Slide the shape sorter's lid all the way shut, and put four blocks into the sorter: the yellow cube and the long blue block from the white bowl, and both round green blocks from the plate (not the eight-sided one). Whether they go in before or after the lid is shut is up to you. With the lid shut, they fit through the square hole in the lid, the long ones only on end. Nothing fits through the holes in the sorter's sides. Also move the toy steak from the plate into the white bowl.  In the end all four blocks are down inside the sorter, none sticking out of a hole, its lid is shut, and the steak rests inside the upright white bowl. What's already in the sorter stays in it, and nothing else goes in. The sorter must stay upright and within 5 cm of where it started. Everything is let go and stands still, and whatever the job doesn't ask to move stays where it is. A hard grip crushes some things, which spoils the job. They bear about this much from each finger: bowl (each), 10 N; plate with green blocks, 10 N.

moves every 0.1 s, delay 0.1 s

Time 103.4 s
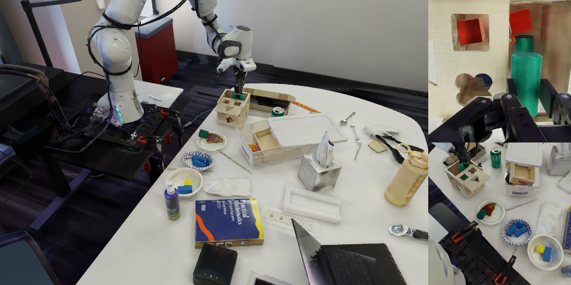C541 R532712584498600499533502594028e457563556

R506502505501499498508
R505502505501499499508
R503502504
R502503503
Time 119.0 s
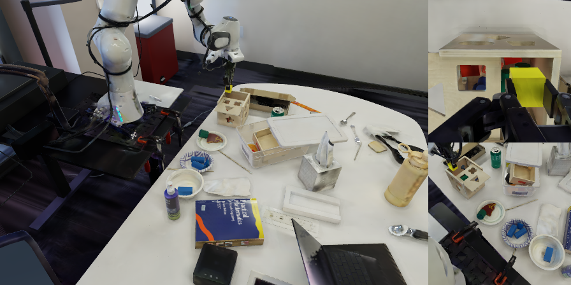C541 R518703590500600499533501594030e448554553

hold
R501513499
R502526499
R503531500
R504532501
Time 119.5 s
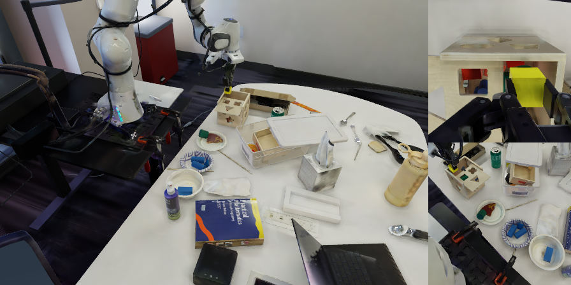C541 R517706590499600499533502594030e449555554

R505522501
R506512502
R506504502502500498514
R506500502502500498508
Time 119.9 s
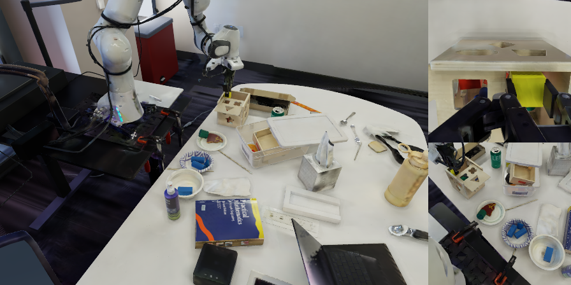C541 R517713589498600498533502594030e453559556

R505499501502500498508
R504499501
R502500500
hold
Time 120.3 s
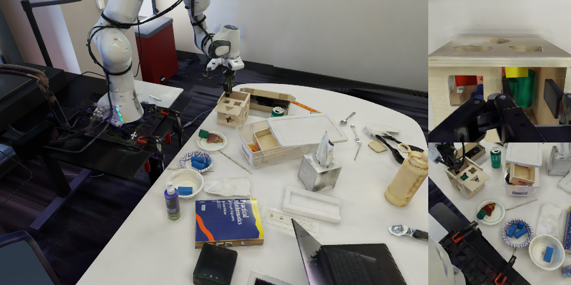C541 R519713590499600499533501594037e453559556

hold
R498501500
R497500500
R497500500
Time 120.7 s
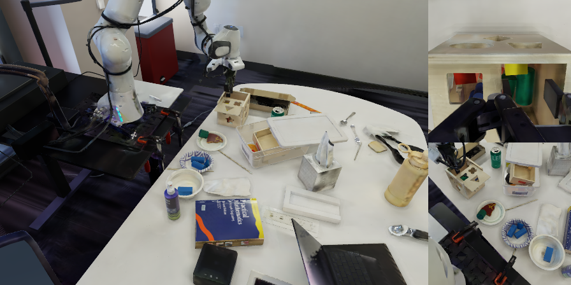C541 R519713590500600500534500594037e453560556

R498499500
R499490499
R499481499
R495476486
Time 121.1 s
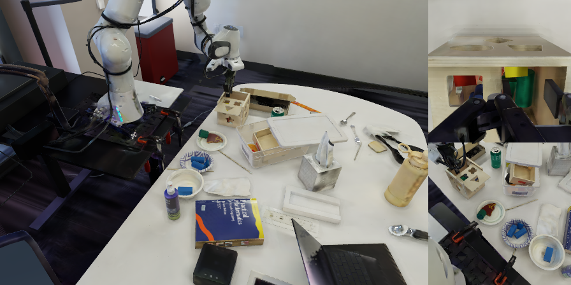C541 R519713590500600500533500594037e453559556

R488473472500498500500
R482473461
R479478454499497501500
R478482453499496500500
